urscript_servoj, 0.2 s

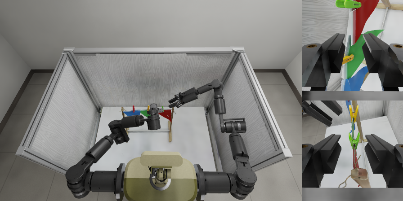R joints -21 80 76 -43 75 105 -61, 540 -95 511, -9 82 -57, 98 -4 -21, 33. L joints -155 -116 157 -85 -26 115 1, 489 14 494, 51 -6 -86, -85 -15 -50, 24. Camera -124 26 1543, 56 2 -83, 1 -100 -1
servoj([-0.3731, 1.3884, 1.3283, -0.7490, 1.3154, 1.8317, -1.0686]) # right
rq_move(145) # right
servoj([-2.6995, -2.0171, 2.7451, -1.4794, -0.4501, 2.0058, 0.0088]) # left
rq_move(176) # left

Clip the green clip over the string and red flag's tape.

servoj([-0.3479, 1.3640, 1.3421, -0.7379, 1.3275, 1.8652, -1.0681]) # right
rq_move(139) # right
servoj([-2.7290, -2.0172, 2.7244, -1.5051, -0.4754, 2.0409, -0.0013]) # left
rq_move(171) # left
